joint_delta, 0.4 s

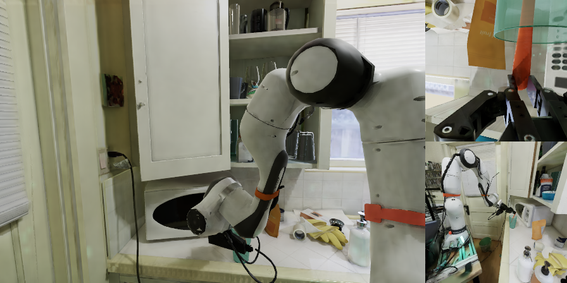R joints 9 9 4 -140 -94 112 146, 540 -93 194, 44 -84 -31, 88 47 -3, 20. Camera -83 414 569, 86 -50 -10, -50 -86 -2

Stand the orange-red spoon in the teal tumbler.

R512568502524467467564480
